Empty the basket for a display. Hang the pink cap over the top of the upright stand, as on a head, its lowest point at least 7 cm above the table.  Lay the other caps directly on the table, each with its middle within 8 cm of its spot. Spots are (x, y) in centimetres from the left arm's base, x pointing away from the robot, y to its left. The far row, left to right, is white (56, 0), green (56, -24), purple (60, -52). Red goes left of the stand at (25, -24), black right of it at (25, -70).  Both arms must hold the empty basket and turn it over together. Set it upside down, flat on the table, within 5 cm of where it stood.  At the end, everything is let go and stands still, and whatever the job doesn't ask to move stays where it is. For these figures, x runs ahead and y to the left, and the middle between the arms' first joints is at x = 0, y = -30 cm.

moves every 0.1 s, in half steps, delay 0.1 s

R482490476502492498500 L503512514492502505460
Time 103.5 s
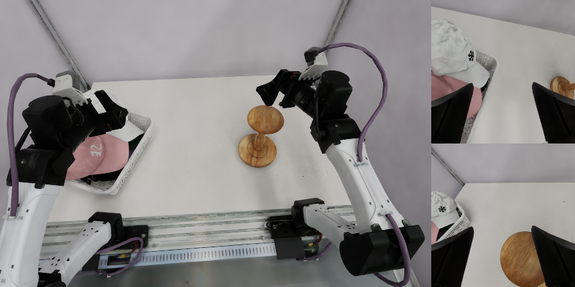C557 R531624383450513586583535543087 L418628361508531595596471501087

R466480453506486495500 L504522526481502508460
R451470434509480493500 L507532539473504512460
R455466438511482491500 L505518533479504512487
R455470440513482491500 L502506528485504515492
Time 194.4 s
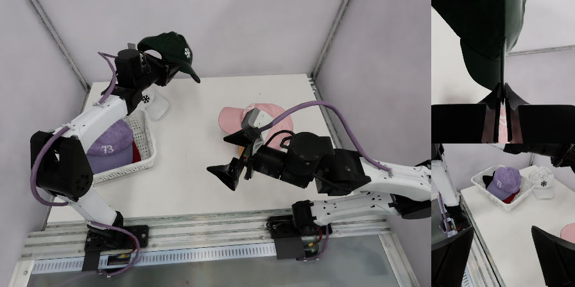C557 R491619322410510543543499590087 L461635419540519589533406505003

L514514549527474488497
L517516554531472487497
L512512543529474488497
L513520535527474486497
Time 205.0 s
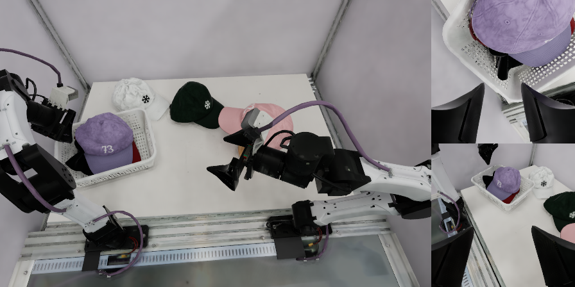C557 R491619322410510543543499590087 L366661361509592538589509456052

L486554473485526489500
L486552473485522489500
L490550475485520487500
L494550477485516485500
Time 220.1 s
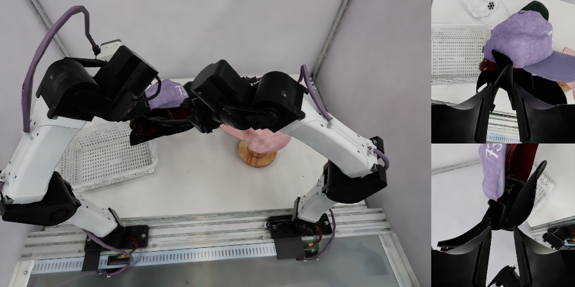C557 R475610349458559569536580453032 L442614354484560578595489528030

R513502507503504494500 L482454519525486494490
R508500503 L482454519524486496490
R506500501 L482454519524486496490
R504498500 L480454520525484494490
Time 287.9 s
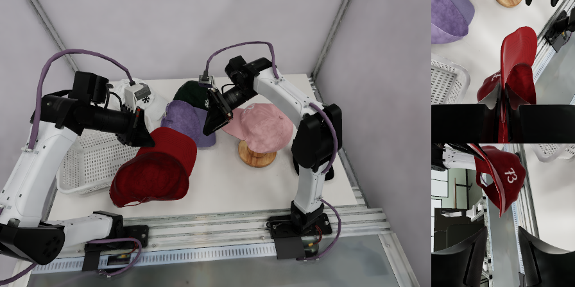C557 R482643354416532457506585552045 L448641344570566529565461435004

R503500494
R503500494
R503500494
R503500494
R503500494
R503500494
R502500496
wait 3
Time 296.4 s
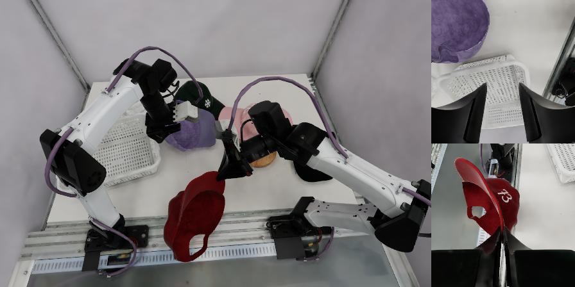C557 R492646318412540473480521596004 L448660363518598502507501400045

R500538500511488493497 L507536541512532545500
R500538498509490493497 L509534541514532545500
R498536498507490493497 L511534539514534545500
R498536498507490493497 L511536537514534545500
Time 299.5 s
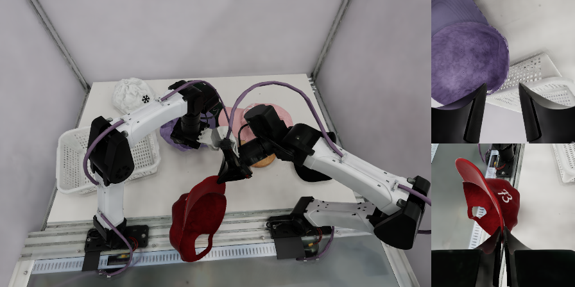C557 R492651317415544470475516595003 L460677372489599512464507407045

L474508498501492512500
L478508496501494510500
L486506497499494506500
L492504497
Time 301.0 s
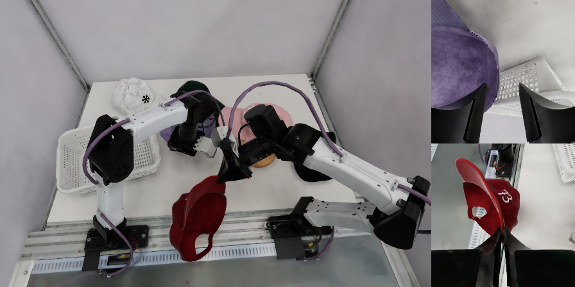C557 R492651317415544470475516595003 L454688371483598508466502406045

L499532512503500488500
L501522510503500488500
L501512508503500490500
L505500506503500490500
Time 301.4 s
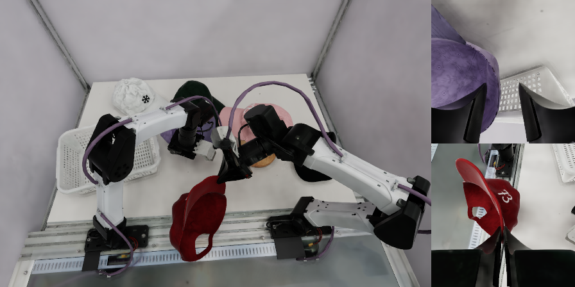C557 R492651317415544470475516595003 L454694371484598509466503406045

L503496506501500492500
L502496502501500492460
L500496500499500494460
L500496500499500494467
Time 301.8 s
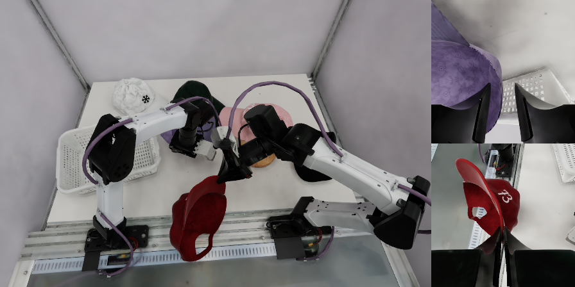C557 R492651317415544470475516595003 L454695372485598510466504406019

L498494500499498494495
L498494502501498494495
L498492502501498494495
L496480500
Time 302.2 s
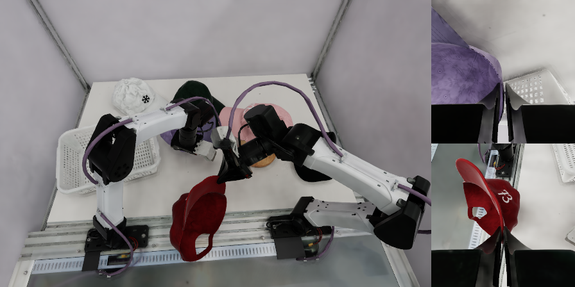C557 R492651317415544470475516595003 L454695372486599509466504406005

L494468497
L494450496
L492434495
L492414495503498494495
L492398497505498492495
L489392493505498492495
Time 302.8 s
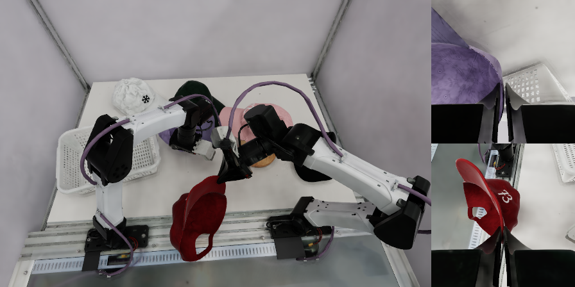C557 R492651317415544470475516595003 L453690370485598508466503406005

L483392487503498494495
L483416487
L487442491
L489464493
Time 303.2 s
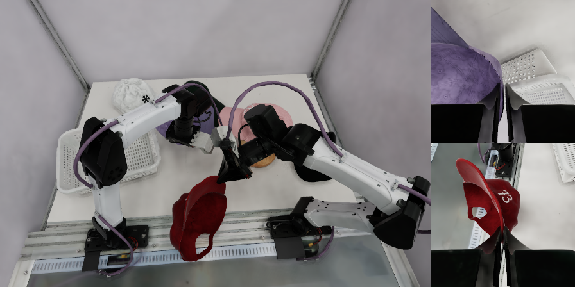C557 R492651317415544470475516595003 L453679370486599509466504406005

L492472497
L496472502503498492495
L498474504505498492495
L498474504505498492495
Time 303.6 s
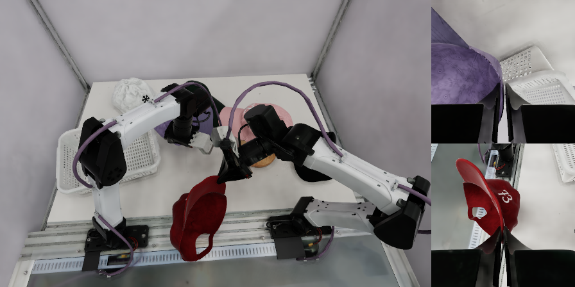C557 R492651317415544470475516595003 L452678369485599508466502406005

L498474504505498492495
L498474504505498492495
L498474504505498492495
L498474504505498492495
L498474504505500492495
L500478504504500494495
L502486502
L504496502
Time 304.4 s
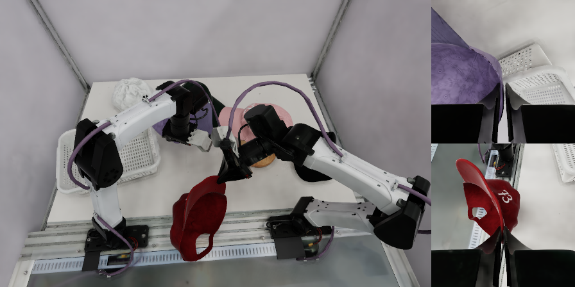C557 R492651317415544470475516595003 L451675369487599510467505406005

L504500502
L504500502
L504500502
L504500502
L504500502
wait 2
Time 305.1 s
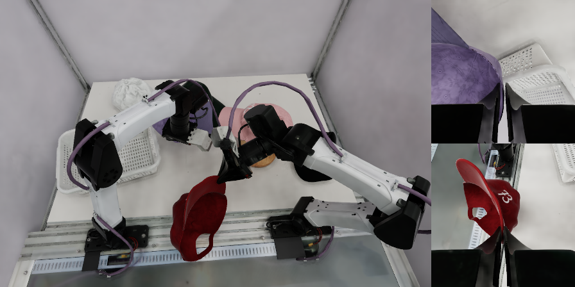C557 R492651317415544470475516595003 L451675369488599510467506406005

hold
hold
R499480506516506499497 L490472497507498491495
R497458512530510499497 L478440496514498481495
R498434518544516500497 L466410493522496472495
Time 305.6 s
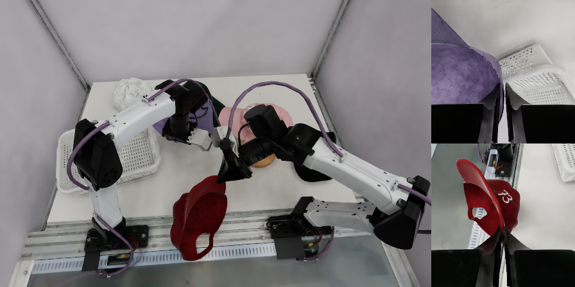C557 R492651318416546473477514596003 L451673369490599511467508406005

R502410520554518505497 L457392488527496466495
R510410529560522507497 L456396480529496468495
R513418535560524507497 L458414474524498472495
R510434543558522507497 L460434471520500476495
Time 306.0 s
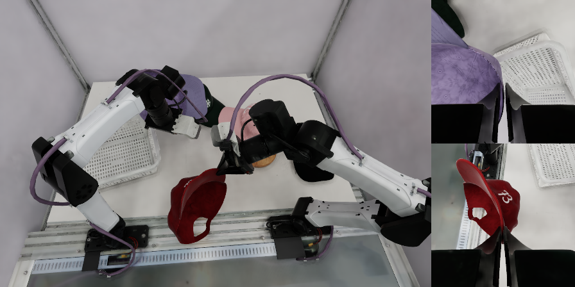C557 R491640319413548488482493598003 L445655368506596527473528408005

R506444549557520509497 L462442471520500478495
R502458544547516508497 L474464478515500483495
R496462544549512512497 L476460478517502483495
R488462547553508517497 L476460476520502482495
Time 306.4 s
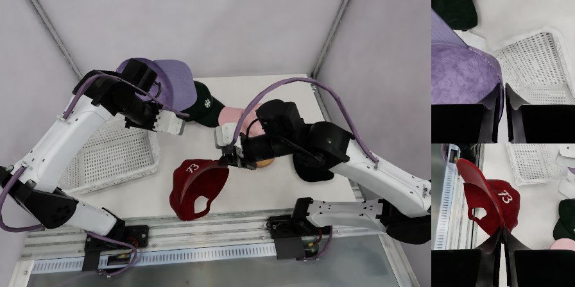C557 R493636324413549504489473596003 L438643363516591539478542412005

R484462543547506518497 L481470484515502485495
R478472544550504520497 L478460478521502484495
R472480548552502521497 L480454476524502482495
R472480542548500520497 L483466483519502484495
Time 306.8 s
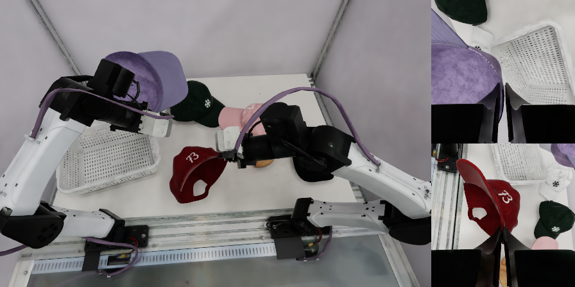C557 R492635328412545514491456589003 L433635358523585548481552417005

R472476544552500523497 L495482494513502489495
R472468548558502525497 L505502508506502495495
R476470550566502526497 L515518517
R477468552570504526497 L516520521
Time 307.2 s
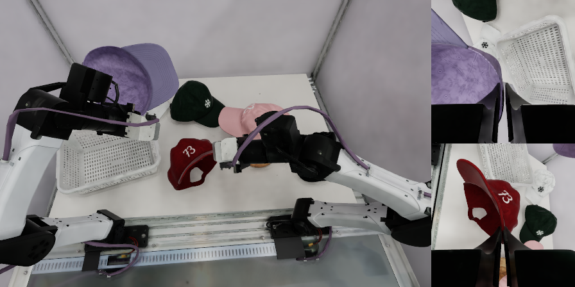C557 R490639333410540520491440580003 L430629354527579554485559421005

R482464551572506526497 L516516521
R486458549574508528497 L516514521
R494454546574510528497 L516514521
R498450542576512529497 L516514521
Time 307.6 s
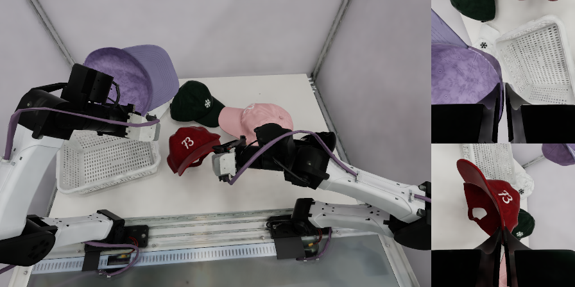C557 R488644339409530529493422562003 L430630354527580554484559421005

R498456542574512526497 L516512521
R494462544574514526497 L513506517
R482480547564514524497 L509498511
R470492550556514523497 L505496506
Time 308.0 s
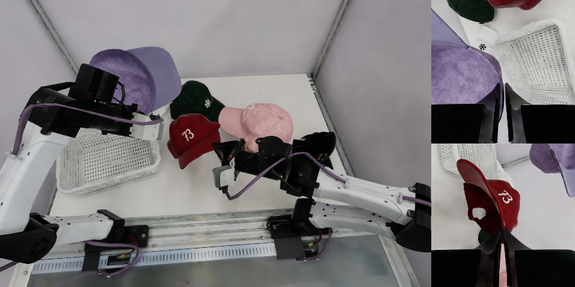C557 R488648344409518537497408538003 L431632356527581553484558420005

R470482544544512524497 L506496504
R472490542536510523497 L504496502
R478492540530508525497 L504496502
R481484537530508527497 L504496502
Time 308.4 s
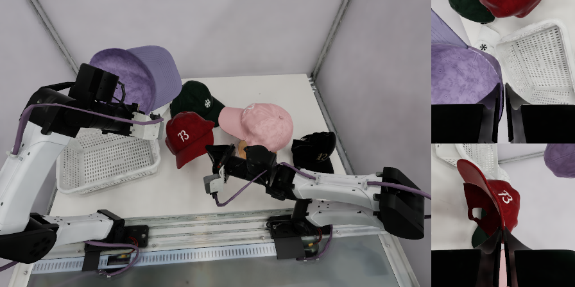C557 R482659349410515540495403526003 L431632356527580553484558420005

R483504535526506524497 L504496502
R488512527524504524497 L504498502
R494500522522504524497 L504496502
R499498514520504526497 L504496502
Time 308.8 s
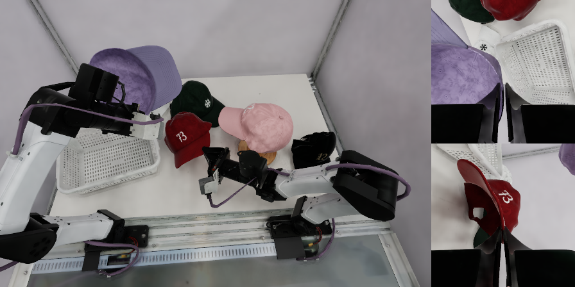C557 R479670354411513543496402520003 L431632356527580553484558420005

R503510506516502521497
R508522499511502515517
R513532493505502508517
R517532483500502502522
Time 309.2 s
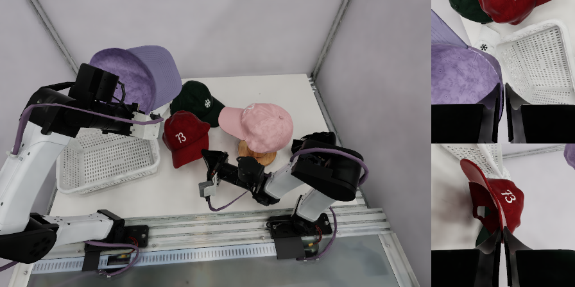C557 R479678355410509543499401517011 L431632356527580553484558420005

R516522481500504502508
R516524477496504498511
R514532475495504494507
R516542479491506489514
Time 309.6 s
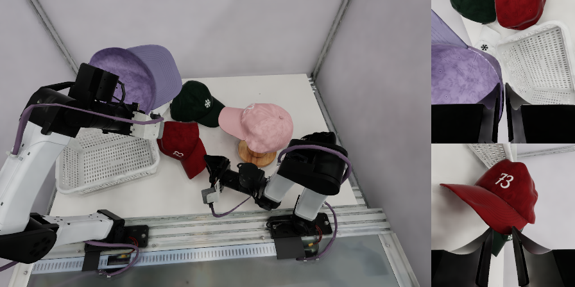C557 R481685352410514542494402519030 L431632357528580554484559421005

R517552483487506485509
R515542489489508487506
R517544491489508485509
R515544491489506485509
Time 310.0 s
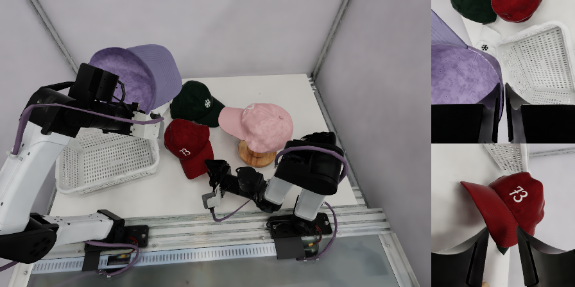C557 R482691350412521542488404523042 L432632357528580554484559421005

R515544491489506485507
R515542491489506485500
R513528493493506489500
R510524495491506487500
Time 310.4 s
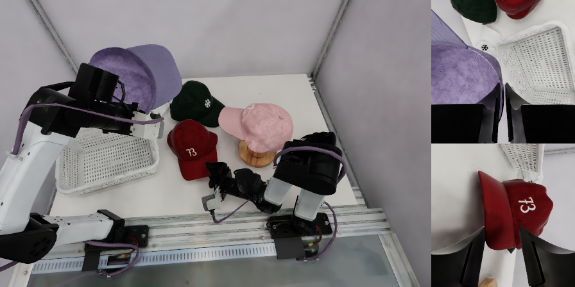C557 R483697348414530541481406528050 L432632357528580554484559421005

R510520497491506487500
R508520497489506485500
R504512498489506485500
R500508500491506487500
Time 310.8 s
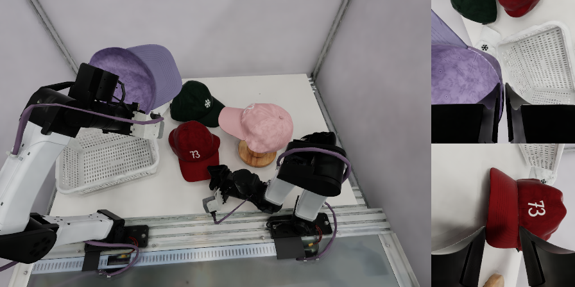C557 R485701347417539540474409533050 L432632357528580554484559421005

R498502502493504491500
R498500502496504496500
R498498502
R496490502
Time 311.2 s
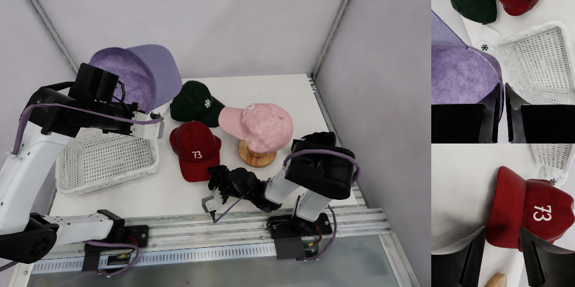C557 R486703347420546538468413537050 L432632357528580554484559421005

R494486503
R492484503502504504500
R492484503502504504500
R492484503502504504500
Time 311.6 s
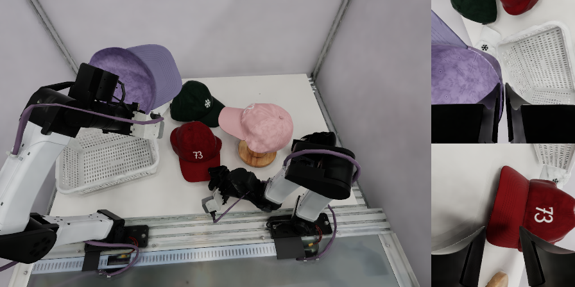C557 R486704347420546538467413537050 L432632357528580554484559421005

R490480505503504506500
R490478505503504508500
R490476505503504508500
R490476505505504508500
R490476505505504508500
R490476505505504508500
R490476505505504508500
R490476505505504508500
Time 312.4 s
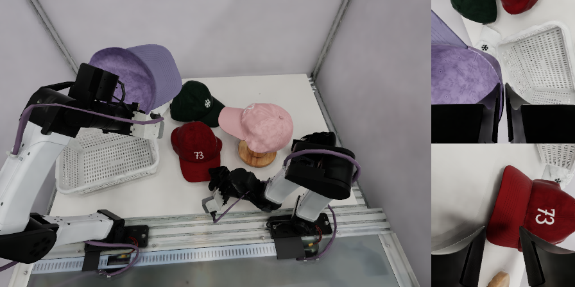C557 R486705347421547538467414538050 L432632357528580554484559421005

R490476505503502508500
R489478507503502508500
R489480507503502508500
R492484505503502506500
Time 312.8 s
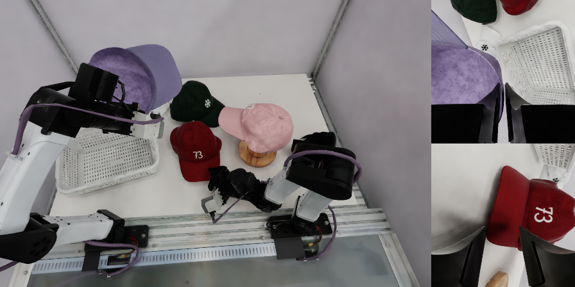C557 R486703347420546539468413537050 L432632357528580554484559421005

R494488505
R494490503
R494490503
R496490504
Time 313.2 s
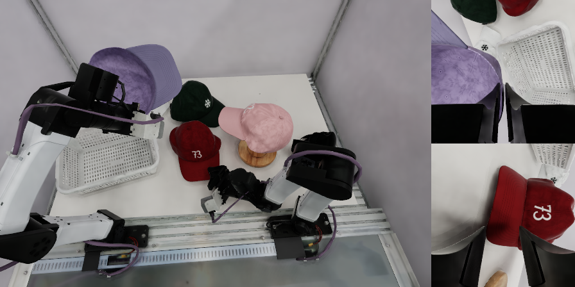C557 R486703347420545540469412537050 L432632357528580554485559421005

R496492504
R496492504
R517488493498500496500
R538486483495500490500
R550474476491500485500
R563480469490500479500
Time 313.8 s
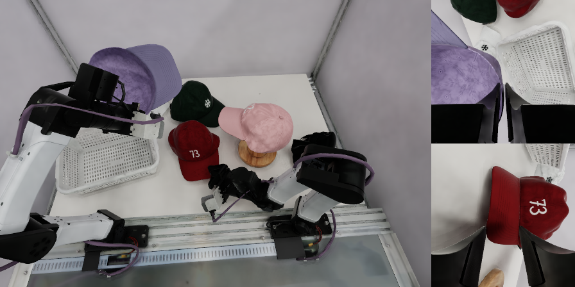C557 R486697347419542540472411536050 L432632357528580554485559421005

R563486469484500473500
R559484473483500468500
R537474485470504477495
R518466496459504486495
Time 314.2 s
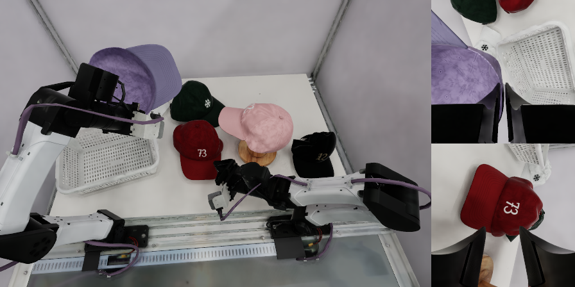C557 R491684344418541540473411536049 L432632357528580554485559421005

R506482503446506493500
R497496506440506497500
R490496503436504503500
R482488502435502509500
